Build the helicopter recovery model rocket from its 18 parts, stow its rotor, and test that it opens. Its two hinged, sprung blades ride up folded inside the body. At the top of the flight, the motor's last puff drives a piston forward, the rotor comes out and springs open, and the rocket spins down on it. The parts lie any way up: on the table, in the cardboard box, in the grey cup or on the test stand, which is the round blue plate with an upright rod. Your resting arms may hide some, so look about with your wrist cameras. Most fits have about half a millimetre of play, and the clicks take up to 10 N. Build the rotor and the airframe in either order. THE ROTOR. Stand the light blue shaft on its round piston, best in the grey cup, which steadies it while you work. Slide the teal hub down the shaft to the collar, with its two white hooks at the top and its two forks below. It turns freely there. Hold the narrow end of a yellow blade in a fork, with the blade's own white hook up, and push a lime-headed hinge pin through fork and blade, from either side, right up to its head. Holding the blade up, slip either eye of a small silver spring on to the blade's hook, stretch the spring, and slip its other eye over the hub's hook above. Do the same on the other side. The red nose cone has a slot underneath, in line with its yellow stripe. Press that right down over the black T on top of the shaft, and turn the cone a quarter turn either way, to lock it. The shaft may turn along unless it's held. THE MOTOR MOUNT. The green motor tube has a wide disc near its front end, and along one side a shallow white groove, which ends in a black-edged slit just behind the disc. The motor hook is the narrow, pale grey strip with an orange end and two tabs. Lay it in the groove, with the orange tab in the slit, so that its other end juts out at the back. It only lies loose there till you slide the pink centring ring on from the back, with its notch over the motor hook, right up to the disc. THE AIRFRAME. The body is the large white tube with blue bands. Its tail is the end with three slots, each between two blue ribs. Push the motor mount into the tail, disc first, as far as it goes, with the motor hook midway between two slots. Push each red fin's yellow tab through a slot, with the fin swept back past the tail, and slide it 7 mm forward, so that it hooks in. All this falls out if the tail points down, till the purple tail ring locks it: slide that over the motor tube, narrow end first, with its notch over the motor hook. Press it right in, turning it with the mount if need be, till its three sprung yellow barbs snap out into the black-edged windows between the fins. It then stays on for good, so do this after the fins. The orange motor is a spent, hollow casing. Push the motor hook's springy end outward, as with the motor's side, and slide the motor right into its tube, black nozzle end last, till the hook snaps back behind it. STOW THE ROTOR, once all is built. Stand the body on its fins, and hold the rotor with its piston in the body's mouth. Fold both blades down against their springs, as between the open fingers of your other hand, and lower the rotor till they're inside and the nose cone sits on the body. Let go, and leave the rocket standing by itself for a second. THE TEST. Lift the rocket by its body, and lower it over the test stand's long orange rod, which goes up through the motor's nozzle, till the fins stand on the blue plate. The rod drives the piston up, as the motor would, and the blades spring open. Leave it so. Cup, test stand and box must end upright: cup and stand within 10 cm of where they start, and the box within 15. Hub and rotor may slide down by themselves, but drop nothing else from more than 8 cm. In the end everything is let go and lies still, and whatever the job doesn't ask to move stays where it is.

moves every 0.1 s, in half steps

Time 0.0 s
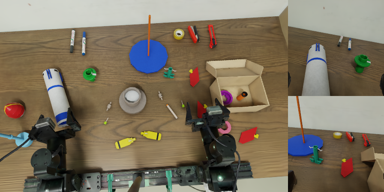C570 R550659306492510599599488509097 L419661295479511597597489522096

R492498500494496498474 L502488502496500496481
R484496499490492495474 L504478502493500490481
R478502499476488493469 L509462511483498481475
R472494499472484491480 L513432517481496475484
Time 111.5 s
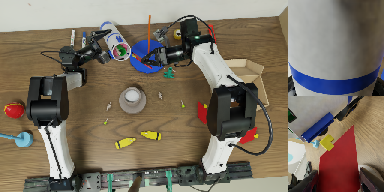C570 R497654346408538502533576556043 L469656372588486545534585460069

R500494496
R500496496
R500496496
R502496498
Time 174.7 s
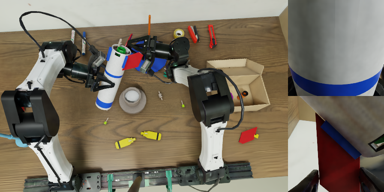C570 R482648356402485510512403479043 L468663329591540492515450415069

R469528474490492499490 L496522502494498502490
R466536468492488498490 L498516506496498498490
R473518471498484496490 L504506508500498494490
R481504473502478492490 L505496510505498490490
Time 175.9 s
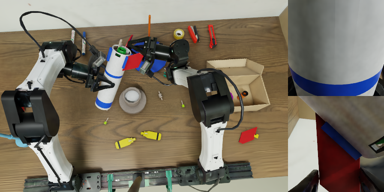C570 R482649355402484512513403480043 L468663329591542492515450415069

R456544452494472492490 L505496510503498490490
R456544454493472490490 L505494510503498488490
R458546454493472490490 L505494510503498488490
R464538460496476492490 L505496510503498488490
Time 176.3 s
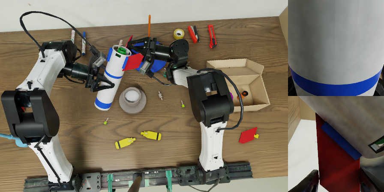C570 R482650356402485512512402482043 L468664328590543492516449415069

R468534466498480494490 L506498508503498490490
R471530474498484496490 L504502506502500492490
R475526481498488496490 L502506504500500492490
R479524487498490498490 L500508502500500494490
R479524487498490498490 L500510504
R480524491498494498490 L500512502
R484524497498496498490 L498516500500500496490
R488522501498498500490 L496520498498502498490
R492522506496502500490 L494522496
R490522505 L494522498
R490522505 L494522500
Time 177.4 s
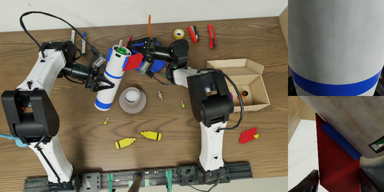C570 R482650355402486512512402482043 L468664328590543491516449416069

R490522505 L494522500
R490522505 L496522500
R490522507 L494522500
R490522505 L494522500
R492520508 L496522500
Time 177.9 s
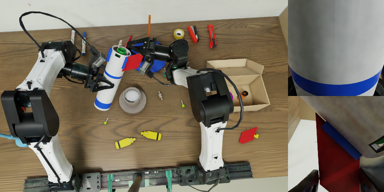C570 R482650355402485512512403481043 L467664328590543491516450415069

R494520508 L498520500
R496520508 L500518498
R496516506 L500514498
R498508504 L502508496
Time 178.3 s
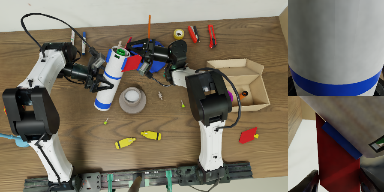C570 R481652356402486513512402483043 L467666329590542491515449415069

R498502504 L502502496
L502502496
L504502496
L502500496
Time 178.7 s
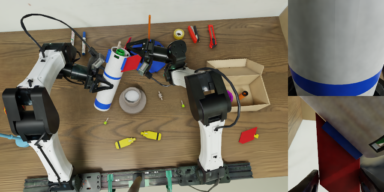C570 R481653356402486512512402483043 L466666329590542491515449416069

hold
R502498502
R502498502
R502498502500500500514
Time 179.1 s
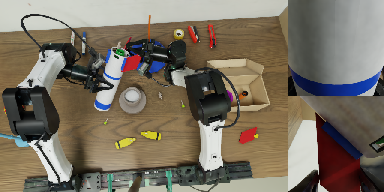C570 R480653356402486512512402483044 L466666328591542491515448416069

R502498500500500500510
R502498500500500500509
R504494500
R504494500
R504494500
R516502501498502500500
R528508501494504500500
R530510502492504500500
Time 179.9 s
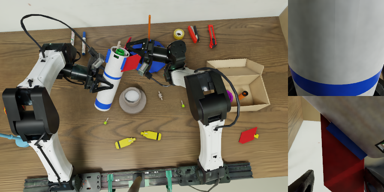C570 R480653356402486512512402484054 L467666328591541491515449415069

R532510496492504500500
R538508498494504500500
R542506498496504500500
R544502500 L502496502
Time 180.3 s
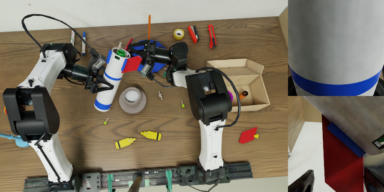C570 R483655355402487512511402485054 L467666328590542491515449415069

R542502500 L502496502
R532496498
R528492495502502500500
R526488495506500500500
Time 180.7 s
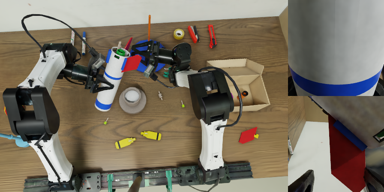C570 R486655354401487511511402485054 L467666328591541491515449415069

R526486497
R522488499
R518490501
R518490501
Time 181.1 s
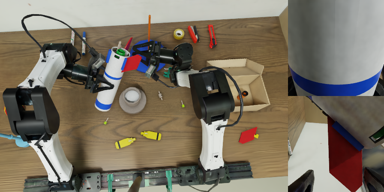C570 R487655354401487510511402484054 L467666328591541491515448416069

R518490503
R518490503
R514492501
R508492498
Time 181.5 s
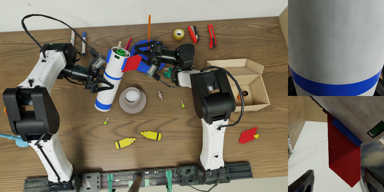C570 R488656354401487511511402484054 L467666328591541491515448416069

R504490498
R502486500
R502486500
R502486500
R500486500
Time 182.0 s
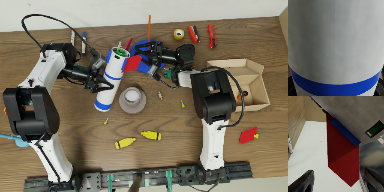C570 R489655354401487511511402484054 L467666328590542491515448416069

R500490500
R500496500
hold
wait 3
R503496510492506502506
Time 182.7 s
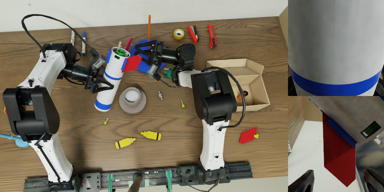C570 R489654354402487512511402484055 L467666328590542491515448416069

R505494518484512503506 L500502500
R511486525472516505508
R517478525464520508505
R521474525457522510507
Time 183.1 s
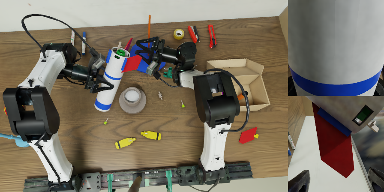C570 R490652357403487521512401497064 L467666328590542491515448416069

R523476527453522512505
R525482527453522512500
R525486525451522511500
R527490523451522513500
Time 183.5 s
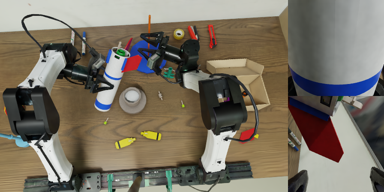C570 R493648360407490535518404519068 L467666328590542491515448416069

R527488521453524514500
R529492520453524516500
R531494518453524516500
R533498516453526516500
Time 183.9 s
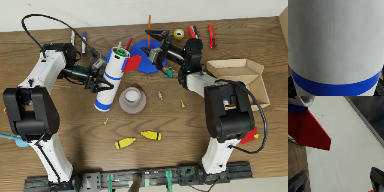C570 R498646362413494548527412539068 L467666328590542491515449416069

R533500514453526516500
R533502512455526516500 L500504492502502508490
R536502510455526518500 L503508486503504516490
R538508508455528518500 L501504476507504528490
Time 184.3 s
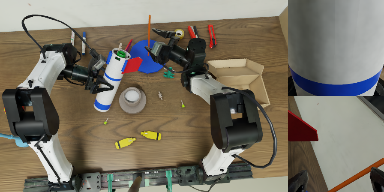C570 R503646363420501560539425554068 L467668328589545491517451414069

R540510506455528518500 L502498470510504539490
R540512504457530518500 L498494470514500545490
R540512500457530518500 L491498474513494549490
R542516498459530520500 L483502477513488549490
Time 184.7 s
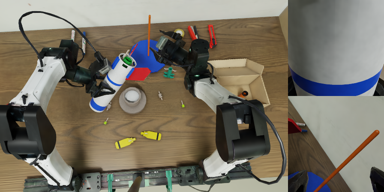C570 R509647363430511570553442562068 L467665323577563497524466409069

R544516496459532520500 L479504481513482549490
R544520492459532520500 L473502487514476547490
R545522490461532520500 L470498492516472545490
R547520486463534520500 L466492498520468543490
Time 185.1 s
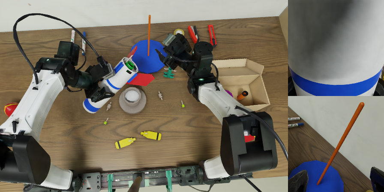C570 R516649361441521578568460562068 L465663321562577512537485408069

R547526484461534518500 L464490504522464539490
R547526480463536518500 L462484508522460535490
R549526481465536518500 L459482512524458531490
R547526478467536518500 L459484520525458527490
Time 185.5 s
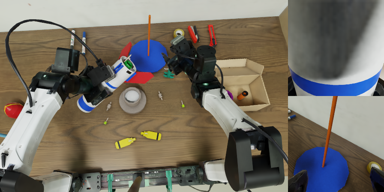C570 R523652357454533583581478554068 L462658320547581533551505414069

R543526480471534517500 L461488524523460523490
R537524482477528515500 L465492526519462519490
R529518483481522513500 L468498528513466515490
R521516485484516509500 L472500531511472511490
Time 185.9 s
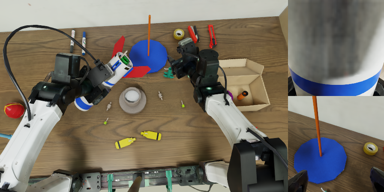C570 R529655354464539585589489543068 L460657323537580547562517423069

R513512489487512509500 L476500533512474509490
R511510491490510507500 L480498531512478509490
R511514489490508507500 L480496529512478507490
R509514488490508507500 L480494529512480507490
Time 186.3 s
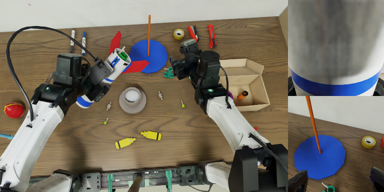C570 R531655352468541585592494538068 L459657326534577554566521428069

R509514488490508505500 L481496527512480507490
R504512492492504504500 L483494521510484507490
R500510496494502502500 L485496515506486506490
R498512498 L485494513506488508490
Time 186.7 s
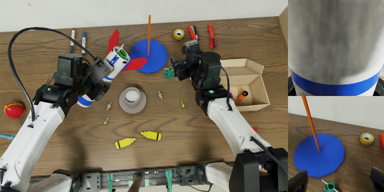C570 R532655351470543585593496535068 L459657327532576556569522431069

R498512500 L485492513506488508490
R496512500 L485492513506490506490
R496512500 L485492515506490506490
R496510500 L487492513506490506490
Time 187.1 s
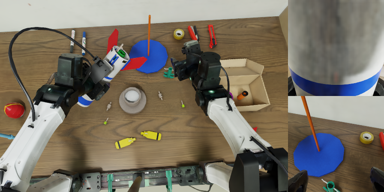C570 R532655351470543585594496535068 L458657328529576557570524432069

R496508500 L489494509504492504490
R496508502 L494494508
R498506502 L498494506
R498506502 L500494504
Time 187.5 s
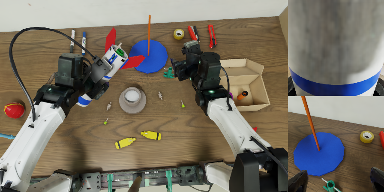C570 R532655351470544585594496535068 L457657329526576559571526435069

R498506502 L502494504
R498506502 L502494502
R498504502 L502494502
L502494502
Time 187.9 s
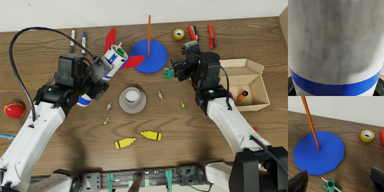C570 R532656351470544584594496535068 L456657329526576559571526435069

L502494502
L502494502
L502496502
L502496502
L502496502
L502496502
L502496502
L502496502
L502496502
L502496502
R513504489494510504500 L501512528506492500490
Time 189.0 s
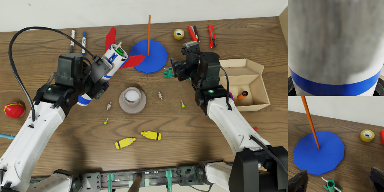C570 R532657351470545584594497535068 L457656330527575561572527435069

R525512477488518507500 L501528554512484501490
R533512474486524509500 L497548558510480503490
R544510462486532509500 L489576558504470504490
R557514451481540511500 L485586559508464502490
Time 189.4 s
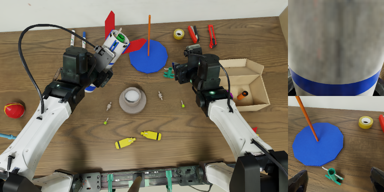C570 R535660347476553581596504526068 L460653343524561575577535447069

R565520441479548511500 L481588555510458501490
R569522440481552511500 L478594547508456498490
R571524436482554509500 L472594537508454494490
R574526434482554507500 L470588531510454493490
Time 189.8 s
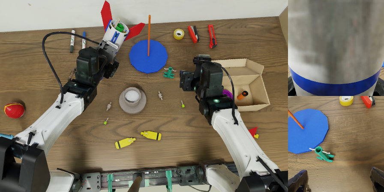C570 R544665337491564577599511503068 L461656355514545588587537467069

R574524432484556507500 L467584520511454491490
R574524430486556505500 L467582512511456489490
R557516449494542504500 L466580498500464494490
R555516447494542502500 L464580492500466492490
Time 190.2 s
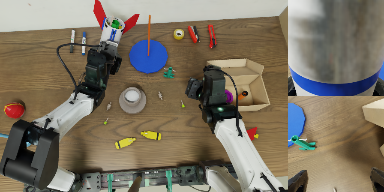C570 R552669328505570571597514479068 L461658360504531595594532486069

R557520437490544499500 L464572492507466488490
R551518445492538500500 L468570490502470492490
R553514445496540498500 L467580482500470492490
R557520435494544498500 L467576480505468488490
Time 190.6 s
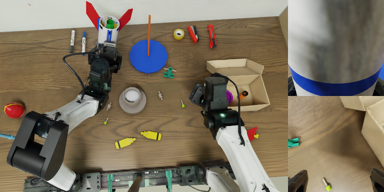C570 R558671320517575564592512462068 L460658361496518598597523500069

R551518441494540496500 L469576480501472490490
R553516439496542494500 L465578476499472490490
R558518431494544494500 L463574472503470486490
R551516437496538494500 L465572472501472488490
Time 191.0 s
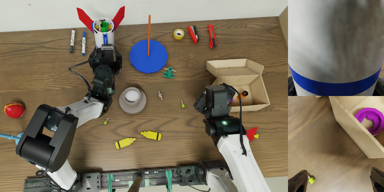C570 R565674310528578555583509445068 L459658361488508599599512511069

R553512437498542492500 L464578466501472488490
R556516427497544490500 L462580462503472484490
R551516435499540490500 L464580464499474488490
R552512433501542488500 L467580470492480494490
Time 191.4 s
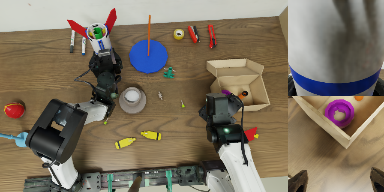C570 R571676300539579547572505431068 L457660359480499598598499520069

R554512425499544486500 L471574474490486499490
R550512430499540486500 L475568477490488503490
R552508431501542484500 L477568477486490505490
R554510423501544482500 L479570477482492507490
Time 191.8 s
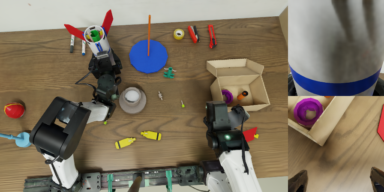C570 R577678290550579536558500419068 L456661358477496597597495523069

R550510430501538482500 L481568477482492507490
R556512433503540482500 L483564479484494507490
R560518429503540480500 L483564479484494509490
R556520433501536480500 L485554485486494507490
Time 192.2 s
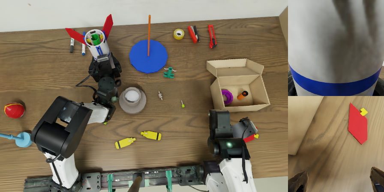C570 R584680280560575526541498409068 L455666356476501597597498524069

R552532457499524484500 L488530491492496506490
R551538479499512488500 L494508496
R545542486494502492500 L498502498
R533540488488494493500
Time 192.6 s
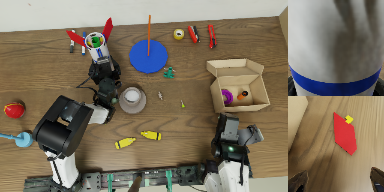C570 R592685278566571522530502405068 L454669355474502597597499526069

R525536489486490495500
R521534489486490497500
R517534489486492497500
R513532491488492497500
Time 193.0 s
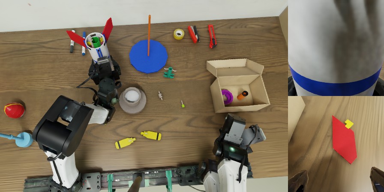C570 R596688278567571523532501405068 L454669355474503597597500526069

R511528489488492499500
R511522487490496497500 L500498500
R513518487492500496500 L500496500
R513518487494502494500 L500494500
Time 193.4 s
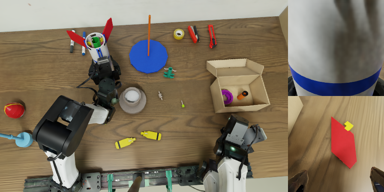C570 R598689278568570523532500405068 L454669355474503597597500526069

R509516484494502496500 L500494500
R505514484494500496500 L500494500
R503512486494500498500 L500494500
R501510486494500498500 L500494500
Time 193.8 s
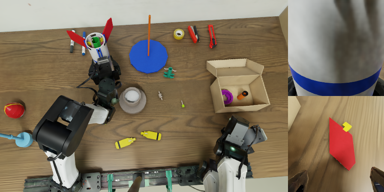C570 R598690278568570522531499405068 L454669355474503597597500526069

R501510488494500498500 L500494500
R501510488494500498500 L500494500
R503508490 L500494500
R502502492 L500494500
R504500496 L500494500
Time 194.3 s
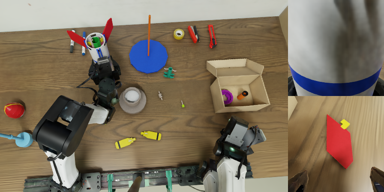C570 R598691277568570521532497405068 L454669355474503597597500526069

R502500496 L500492500
L500492500
L500492500
L500492500
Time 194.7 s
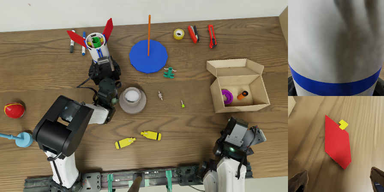C570 R598691276569570520531496405068 L454669355474503597597501526069

L500492500
L500492500
L500494500
hold
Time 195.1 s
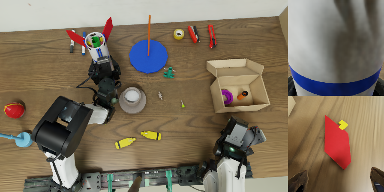C570 R599691276569570520531496405068 L454668355474502597597500526069

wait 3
L500504500
L500508500
L500514500
L500520500500500498490
L500524500
L502532500
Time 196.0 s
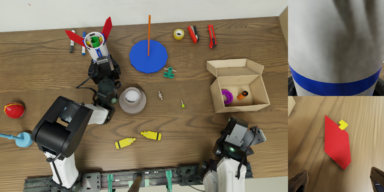C570 R599691276569570520531496405068 L454667355474500597597498526069

L502538500
L502542500494500500490
L502542500492500502490
L502540500494500500490
